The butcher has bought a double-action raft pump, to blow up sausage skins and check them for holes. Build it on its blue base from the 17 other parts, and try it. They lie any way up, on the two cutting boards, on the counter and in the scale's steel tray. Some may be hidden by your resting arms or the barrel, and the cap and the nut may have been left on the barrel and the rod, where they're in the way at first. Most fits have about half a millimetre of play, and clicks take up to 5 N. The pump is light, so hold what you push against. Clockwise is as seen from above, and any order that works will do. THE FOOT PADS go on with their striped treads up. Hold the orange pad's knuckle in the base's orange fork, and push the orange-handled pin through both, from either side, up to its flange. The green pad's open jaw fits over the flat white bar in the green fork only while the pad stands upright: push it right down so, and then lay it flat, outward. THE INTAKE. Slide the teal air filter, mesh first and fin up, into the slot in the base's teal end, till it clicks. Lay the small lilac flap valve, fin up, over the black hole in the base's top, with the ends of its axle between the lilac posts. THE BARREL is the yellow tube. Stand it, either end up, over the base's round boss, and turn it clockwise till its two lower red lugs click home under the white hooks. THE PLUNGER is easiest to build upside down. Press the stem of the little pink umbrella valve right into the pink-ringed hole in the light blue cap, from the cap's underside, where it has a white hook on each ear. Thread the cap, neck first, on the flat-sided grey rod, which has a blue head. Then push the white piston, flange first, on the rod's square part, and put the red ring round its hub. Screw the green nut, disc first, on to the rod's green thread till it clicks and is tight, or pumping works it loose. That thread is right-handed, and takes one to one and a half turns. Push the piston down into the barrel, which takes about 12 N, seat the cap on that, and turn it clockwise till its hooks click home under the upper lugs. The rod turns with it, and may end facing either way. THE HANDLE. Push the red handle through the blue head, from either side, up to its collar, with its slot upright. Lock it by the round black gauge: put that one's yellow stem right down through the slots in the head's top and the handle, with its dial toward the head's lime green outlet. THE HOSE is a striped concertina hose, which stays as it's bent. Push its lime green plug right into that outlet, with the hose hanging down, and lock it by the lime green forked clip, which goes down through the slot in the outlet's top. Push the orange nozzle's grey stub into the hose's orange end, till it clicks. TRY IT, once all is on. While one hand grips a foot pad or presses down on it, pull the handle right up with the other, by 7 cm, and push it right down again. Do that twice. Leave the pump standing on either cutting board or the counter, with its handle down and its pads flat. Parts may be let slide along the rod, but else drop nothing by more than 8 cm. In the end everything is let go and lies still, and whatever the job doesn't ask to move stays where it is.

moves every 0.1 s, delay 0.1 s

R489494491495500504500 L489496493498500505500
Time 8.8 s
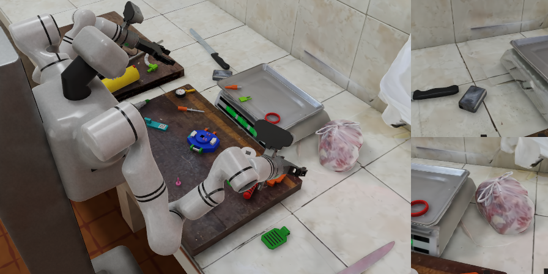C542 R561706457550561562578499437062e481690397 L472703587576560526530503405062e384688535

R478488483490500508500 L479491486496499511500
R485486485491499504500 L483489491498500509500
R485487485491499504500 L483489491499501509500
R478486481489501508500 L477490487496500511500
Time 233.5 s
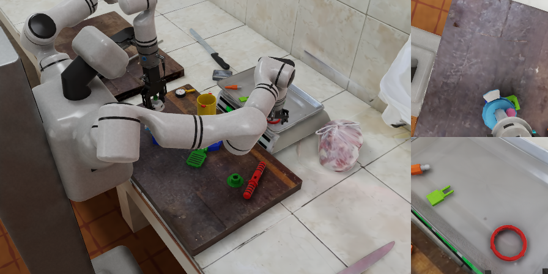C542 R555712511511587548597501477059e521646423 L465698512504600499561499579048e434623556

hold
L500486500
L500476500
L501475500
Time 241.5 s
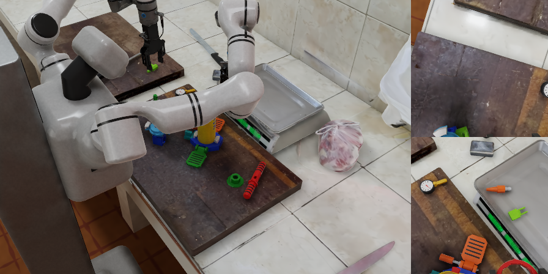C542 R522681515500591542600500501050e520630432 L462683545504600499561499580048e413613565

R470499492500488501490
R467500491500487500490
R470501491500488500490
R470503491501487501490
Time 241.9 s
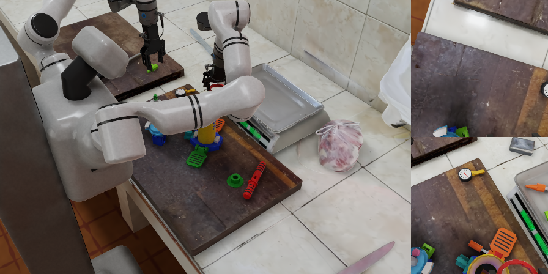C542 R509681512492591541598501519050e521631431 L462683545504600499561499580048e413613565

R467504491501486501490
R469504491501488501490
R469506492501488501490
R468510491502487501490
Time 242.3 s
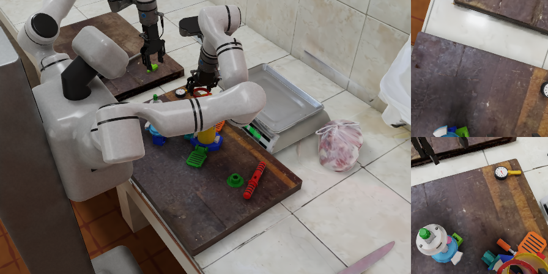C542 R497682508483590540593502536050e521634430 L462683545504600499561499580048e413613565

R468510492502487501490
R471512492502489501490e498520500
R474513493502490501490e497520500
R477513493502491501490
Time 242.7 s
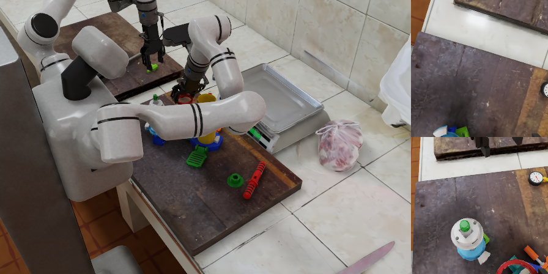C542 R485686505476589539586501551050e520640430 L462683545504600499561499580048e413613565

R482510495502493501490
R489507497501496501490
R491506498501497501490
R491505498501496500490
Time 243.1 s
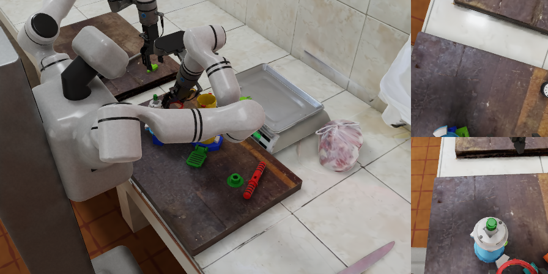C542 R479690504471588538582501558050e520644430 L462683545504600499561499580048e413613565

R491505498501496500490
R493504499
R494504498501498500490
R494504498501497500490
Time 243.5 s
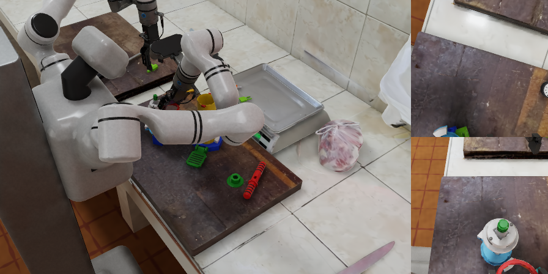C542 R475692503469587538579501562050e519647429 L462683545504600499561499580048e413613565

R494504498
R494503499500498501490
R497502499
hold
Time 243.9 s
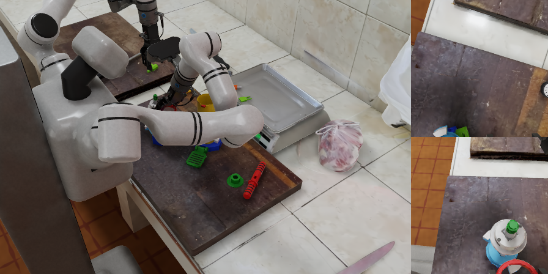C542 R473693502468587538577501564050e519648429 L462683545504600499561499580048e413613565

hold
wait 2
R494487507501500500490
R489475513502500501490
R491478512
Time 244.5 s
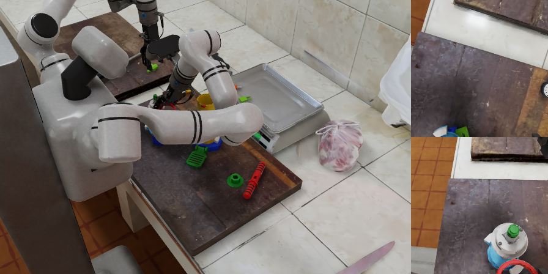C542 R472690504467586538577501564050e519647431 L462683545504600499561499580048e413613565

R490483514502500501490
R484481519502500502490
R482488520503500502490
R485499517
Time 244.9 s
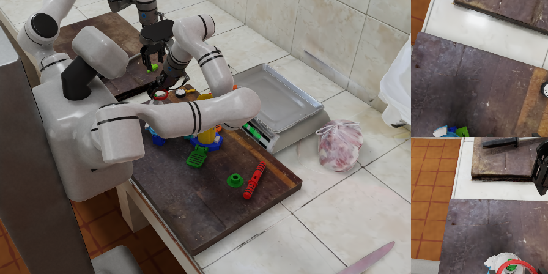C542 R467683511465584541577501564050e518642437 L462683545504600499561499580048e413613565

R492509509
R496510504
R499511500
R499510500
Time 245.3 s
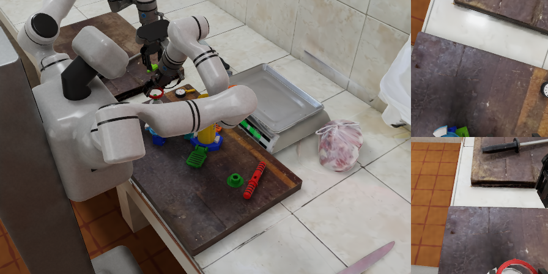C542 R464685514465584542577501564050e516644440 L462683545504600499561499580048e413613565

R499512500
R500514500
R500513499
R499511499
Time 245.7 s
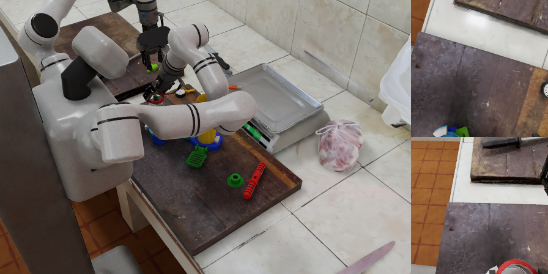C542 R464690514465584542577501564050e516647439 L462683545504600499561499580048e413613565

R499508500
R499506500
R500505500
R500506500
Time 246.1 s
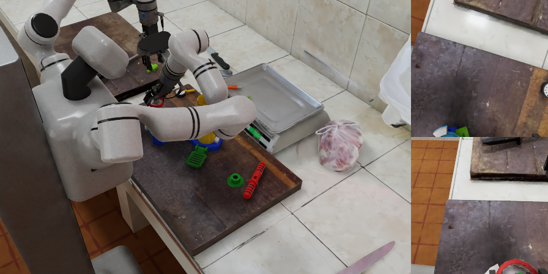C542 R464694514465584542577501564050e515650438 L462683545504600499561499580048e413613565

R500506500e497509499
R499505500
R499504499
R500504499
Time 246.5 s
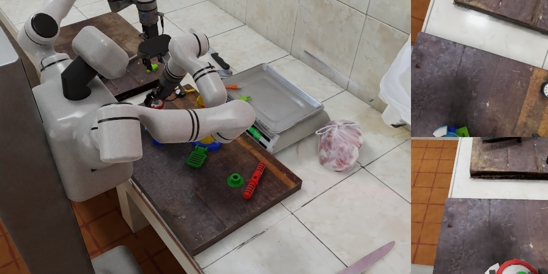C542 R464696514465584542577501564050e515652438 L462683545504600499561499580048e413613565

R500503500
hold
hold
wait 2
R500500500500499500514
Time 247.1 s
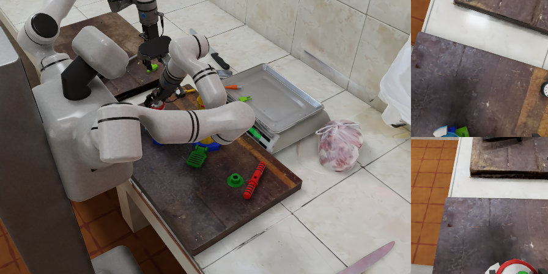C542 R464697514465584542577501564050e515653438 L462683545504600499561499580048e413613565

R500500500500499500509
R500500500500500501507
hold
hold
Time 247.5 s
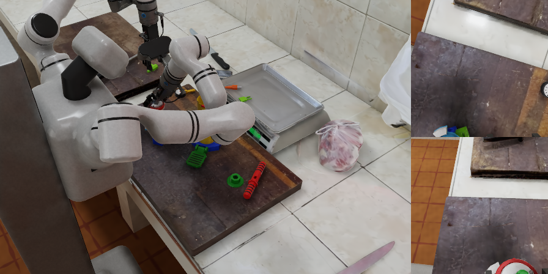C542 R464697514464584542577501564058e515653437 L462683545504600499561499580048e413613565

hold
R504489495
R509478489
R514474487498501497500
R513477487496500495500
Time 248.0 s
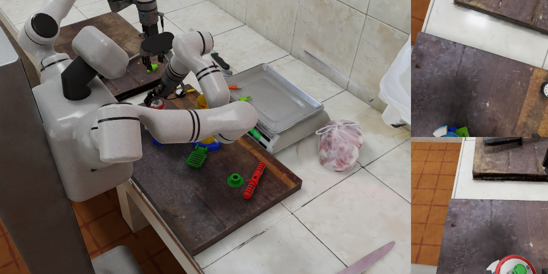C542 R466691511464584541577502564058e516650436 L462683545504600499561499580048e413613565

R510479490496499495500
R508485493497500497500
R507488495498500497500
R507490495498500497500
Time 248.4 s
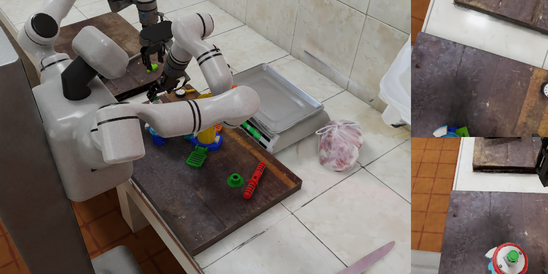C542 R469684507468587537577501564058e517641438 L462683545504600499561499580048e413613565

R505490496498500498500
R505492496498501498500
R504493497
R504494497499500499500
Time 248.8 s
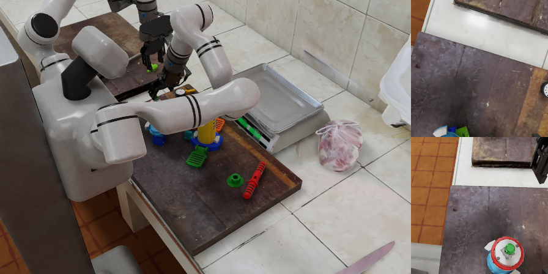C542 R471681505470589534577501564058e518637439 L462683545504600499561499580048e413613565

R504494497498500499500
R504494497
R502496498499500499500
R502498499
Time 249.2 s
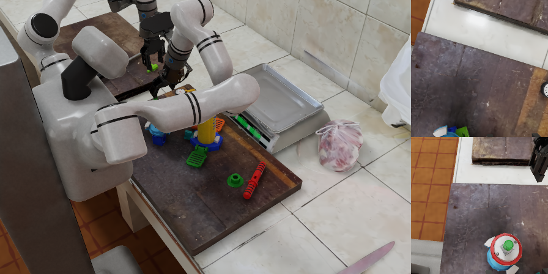C542 R471678504471590533577502564058e517634440 L462683545504600499561499580048e413613565

hold
hold
hold
hold
R511509493500495496483 L497494503495497497482
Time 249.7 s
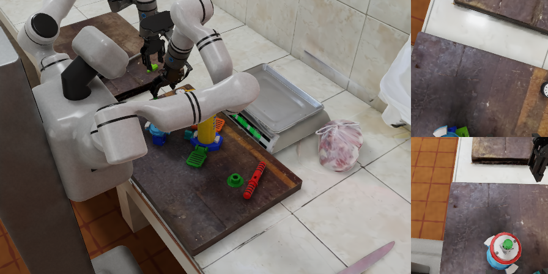C542 R472678504471590532577501564058e518634440 L462683545504600499561499580048e412613565

R522518487500490493483 L493489506490493495482
R521517488499492494489 L492491509491492496488
R521516488499492495500 L494494506492493495500
R524518486499490494500 L496494502491493493500
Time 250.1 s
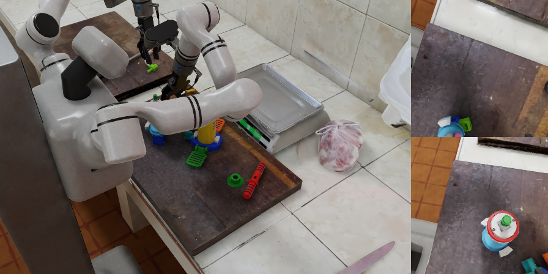C542 R478683500475592529568496573042e519636436 L461679546510599488555504583031e404613567

R526519485498492494500 L494495502492493493500
R525519486499491494500 L494498499493495492500
R526520485499489493500 L496501495493496490500
R525519485498490494500 L495502495494495491500
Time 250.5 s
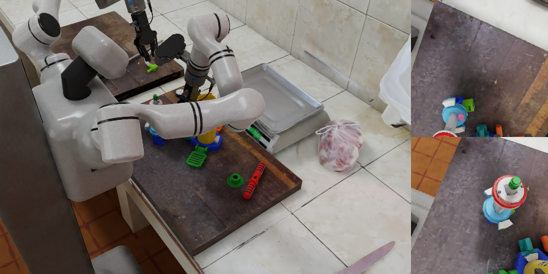C542 R488691494480595524554491583042e520639431 L460677545523595478550508586030e391615568

R525519486498490495500 L495504493494496491500
R527520485498490494500 L497505491494497489500e463518495
R525519485498491494500 L496506492494496490500e466521494
R524519485498490495500 L496508490494496490500
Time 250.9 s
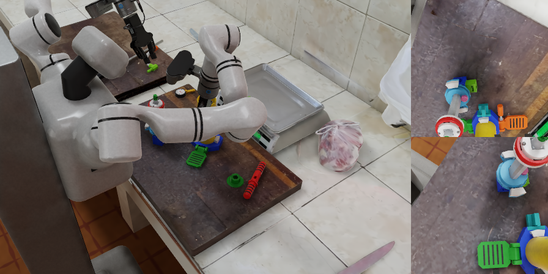C542 R498699488485597519539489592042e521642427 L460677542539588472547507588030e377620566

R526520485497489495500 L497507488494497489500
R525519486497491495500 L496507488494498490500
R524519486498490495500 L497507488494497490500
R526520485498488495500 L499506487493497489500
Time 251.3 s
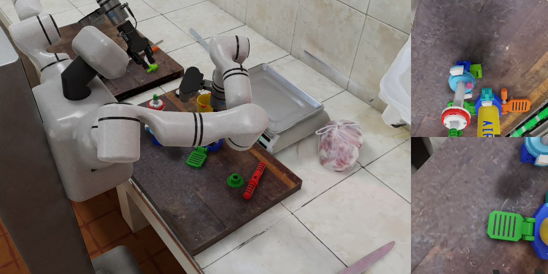C542 R508707482489599513521490597042e521644423 L459679538553578467546506589030e364629562

R525519485497490496500 L498506488493497489500
R525519486497491496500 L499505489493497489500
R526520485497489495500 L499504488493497488500
R524519485497490496500 L500503489494497489500
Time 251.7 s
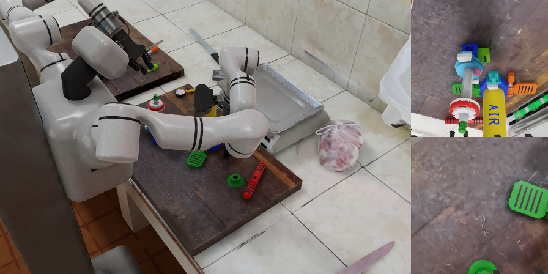C542 R517713477493599508505492600042e521645420 L459680534564568463544506589030e356640556

R524518486497490496500 L500504488493497488500
R526520485496489496500 L500504486492497485500e488549457
R519514489497493497500 L500503490493497489500e493539465
R508506496 L501503488492497488500
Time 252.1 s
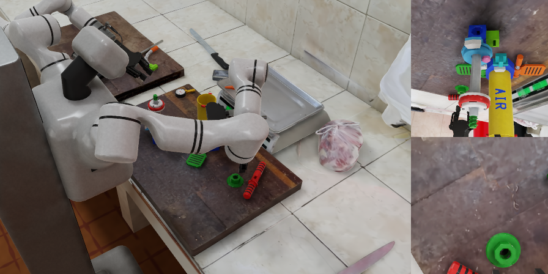C542 R528722470499600502487498599042e521646417 L459682528577550460543507590030e349658541

L501504485493497485500
L502508480491495483500
L503508482492494484500
L503506488493495489500
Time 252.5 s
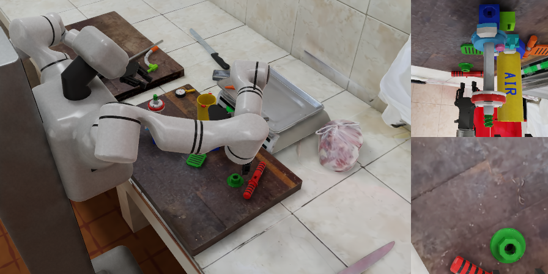C542 R529722470500600502486498599042e521647417 L459684522585532459542504590030e348670524

L503505492497496493500
L503506492499496495500
L503506492499497495500
L503505493500497496500
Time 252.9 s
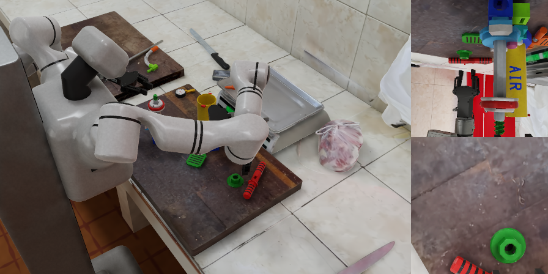C542 R529723470500600502486498599042e521647417 L460687517591519462538503593030e350677508

L502505495500497497500
L502504495500498497500
L502504495499498497500
L502505495500498497500
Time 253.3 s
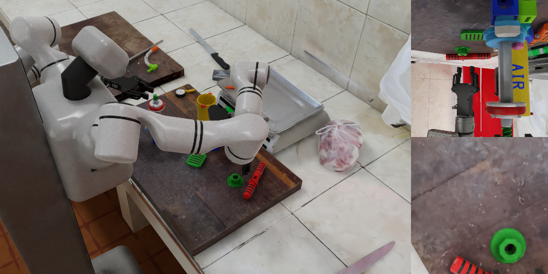C542 R529723470500600502486498599042e521647417 L461689515593514465535501594030e352679501

L501503497
hold
hold
hold
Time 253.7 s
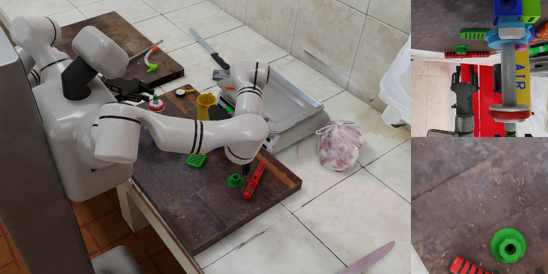C542 R529723470500600502486498599042e521647417 L461689514593512466534500594030e354679498

hold
R490509499 L488496495498500507500
R481518497500501499500 L477491491496501514500
R484521498 L475505499498501515500
R494519500 L479523509499501513500
R499513501 L486523512499500509500
